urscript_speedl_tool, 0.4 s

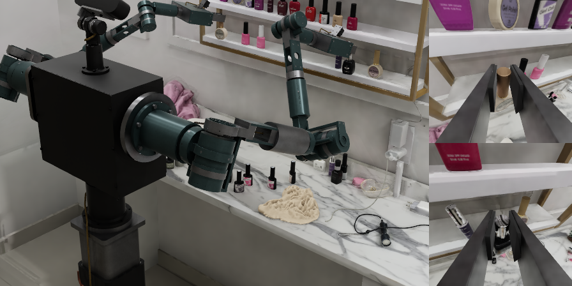R 398 581 1876, 79 34 51, 54 0 -84, 15. L 18 577 2220, 85 24 46, 47 0 -88, 15. Base. Head 0 37. Camera 1061, 0 43 90, 100 0 0

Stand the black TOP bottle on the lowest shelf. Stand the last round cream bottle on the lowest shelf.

speedl(in_tool([0.009, -0.009, 0.032, 0.00, 0.02, -0.01]), a=5) # right
rq_move(255) # right
speedl(in_tool([0.001, -0.003, 0.035, -0.04, -0.02, -0.03]), a=5) # left
rq_move(255) # left
set_base([0.000, 0.000, 0.000])
set_head([0.00, 0.00])
